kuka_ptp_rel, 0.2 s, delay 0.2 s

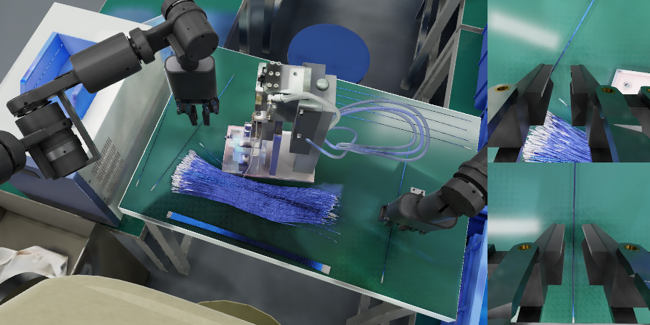R joints -32 64 26 -95 51 95 58, 435 -259 36, 21 0 -98, 1 -100 0, 16. L joints -143 -96 141 -54 -37 95 -62, 538 224 43, -2 -2 -100, 32 -95 2, 16. Camera 69 -40 938, 40 13 -91, 32 -95 0

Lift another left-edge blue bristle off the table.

R: GRIP(18.0)
L: PTP_REL {A1 -1.15, A2 -1.29, A3 -0.42, A4 4.50, A5 0.25, A6 -2.10, A7 9.90}
L: GRIP(18.4)
